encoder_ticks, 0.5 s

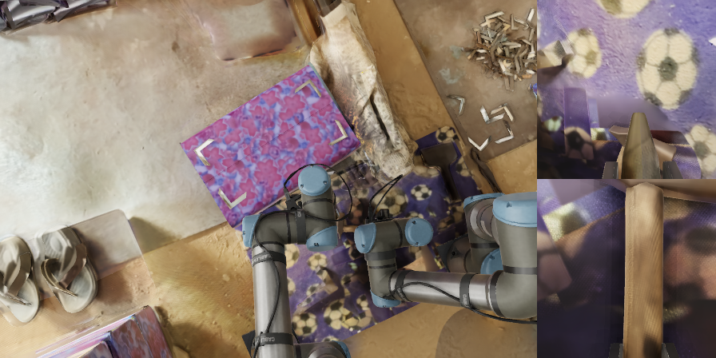R joints -17 -106 -129 -206 -90 -173, 211 -114 33, 6 15 -99, 91 -40 -1, 25. L joints -110 -97 -111 -81 79 -106, 321 35 182, -35 -4 -94, 94 -6 -35, 29. Camera 405 173 1498, 7 -2 -100, -41 -91 -1
1855,841,579,-301,1022,75,25,794,946,786,1125,2946,847,29

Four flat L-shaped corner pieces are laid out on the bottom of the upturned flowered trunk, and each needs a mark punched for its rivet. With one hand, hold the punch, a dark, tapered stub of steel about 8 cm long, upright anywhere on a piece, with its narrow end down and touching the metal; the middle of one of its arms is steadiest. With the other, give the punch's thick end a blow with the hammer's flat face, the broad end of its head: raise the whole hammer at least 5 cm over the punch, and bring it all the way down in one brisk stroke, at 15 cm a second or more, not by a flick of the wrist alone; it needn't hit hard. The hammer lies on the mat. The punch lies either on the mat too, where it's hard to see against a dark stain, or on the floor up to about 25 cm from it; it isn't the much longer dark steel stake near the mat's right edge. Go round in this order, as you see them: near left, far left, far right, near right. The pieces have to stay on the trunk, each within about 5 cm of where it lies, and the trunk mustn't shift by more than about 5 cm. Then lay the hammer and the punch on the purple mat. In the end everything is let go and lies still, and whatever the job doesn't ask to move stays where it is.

1855,841,579,-301,1022,75,0,749,872,544,1458,3222,588,0
